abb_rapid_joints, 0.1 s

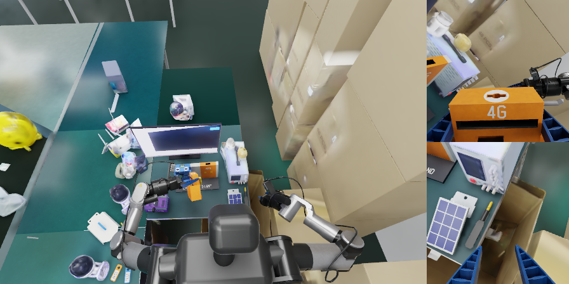R joints 1 -82 17 -129 -48 41 -63, 361 -278 172, 53 25 -81, 42 -91 0, 41. L joints -24 48 -17 -82 -43 -60 -48, 435 115 298, 32 -94 -9, -59 -27 76, 84. Camera -94 36 1450, 55 -3 -83, -5 -100 0
T_ROB_R: MoveAbsJ [1.4,-82.3,17.4,-128.6,-48.4,41.4,-63.2], vmax, fine, tool0;
T_ROB_R: g_MoveTo 41.3;
T_ROB_L: MoveAbsJ [-24.4,48.3,-16.6,-81.6,-43.0,-59.8,-47.8], vmax, fine, tool0;
T_ROB_L: g_MoveTo 83.9;

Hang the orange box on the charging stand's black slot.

T_ROB_R: g_MoveTo 42.2;
T_ROB_L: MoveAbsJ [-16.6,49.6,-19.0,-100.8,-54.9,-33.0,-50.8], vmax, fine, tool0;
T_ROB_L: g_MoveTo 66.2;
